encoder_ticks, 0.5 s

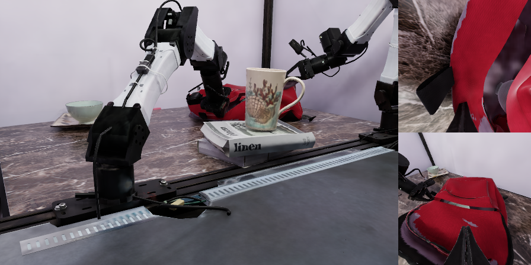R joints -10 83 39 10 -50 -24, 380 -355 146, 69 63 -36, 66 -75 -7, 4. L joints -51 147 125 -34 1 -80, 398 -84 26, 34 -45 -83, 38 -74 56, 0. Camera -552 563 269, 83 -49 -25, -51 -86 -1
1932,2998,2495,2162,1475,1773,4,1471,3715,3466,1663,2057,1142,0

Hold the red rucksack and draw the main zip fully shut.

1923,3016,2466,2277,1508,1798,0,1471,3726,3468,1645,2046,1142,0
